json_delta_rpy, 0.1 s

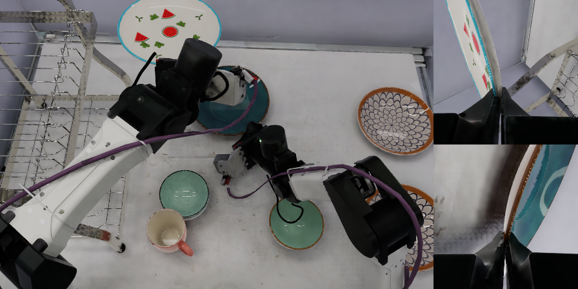R 470 -59 25, 71 48 -51, 38 35 86, 2. L 443 122 317, 85 2 -53, -53 0 -85, 3. Camera -9 25 908, 43 0 -90, 3 -100 1

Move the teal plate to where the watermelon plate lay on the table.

{"right": {"position": {"x": -0.1, "y": -0.4, "z": -0.4}, "rotation": {"roll": 0.1, "pitch": 0.1, "yaw": 0.0}, "grip": 0.00}, "left": {"grip": 0.00}}
